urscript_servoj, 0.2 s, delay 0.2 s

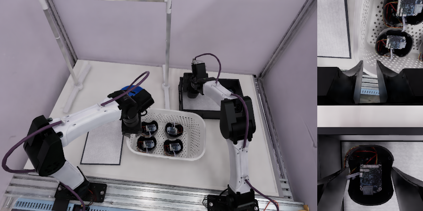R joints 18 133 103 -17 9 10, 562 -147 55, 69 5 -72, 7 -100 0, 68. L joints -42 91 74 -65 -12 -49, 223 122 132, 25 5 -97, 14 -99 -1, 22. Camera -128 1 874, 56 3 -83, 9 -100 3
servoj([0.3112, 2.3221, 1.8046, -0.2986, 0.1571, 0.1769]) # right
rq_move(56) # right
servoj([-0.7299, 1.5935, 1.2910, -1.1281, -0.2181, -0.8483]) # left
rq_move(191) # left

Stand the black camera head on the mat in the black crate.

servoj([0.3090, 2.3444, 1.8020, -0.2752, 0.1549, 0.1758]) # right
rq_move(93) # right
servoj([-0.8943, 1.9380, 1.6481, -1.1977, -0.1884, -0.9687]) # left
rq_move(193) # left
